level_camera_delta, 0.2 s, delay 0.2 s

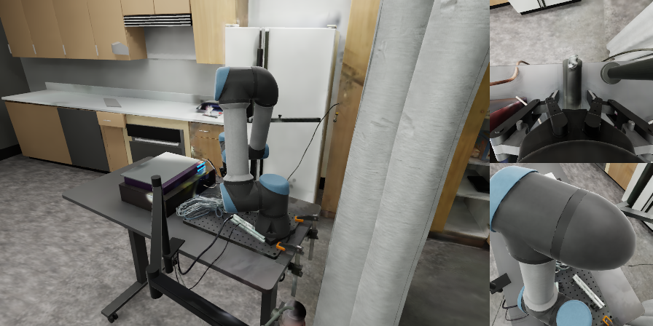R -67 728 1360, 9 99 15, 84 0 -54, 59. Camera 746, 0 41 91, 100 0 0

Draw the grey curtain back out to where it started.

R502466500500500500501
